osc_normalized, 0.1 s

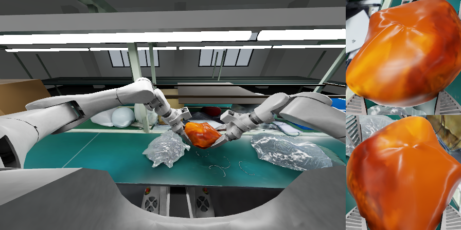R 202 -223 159, 38 43 -82, 89 -42 19, 120. L 236 -68 158, 26 -50 -82, -96 -18 -20, 120. Base. Camera -245 25 580, 87 0 -49, 0 -100 -1

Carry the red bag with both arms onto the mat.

[-0.017, 0.055, -0.004, -0.004, 0.000, 0.012, -1.00, -0.024, 0.055, -0.021, 0.006, 0.005, 0.014, -0.98, 0.000, 0.000, 0.005]
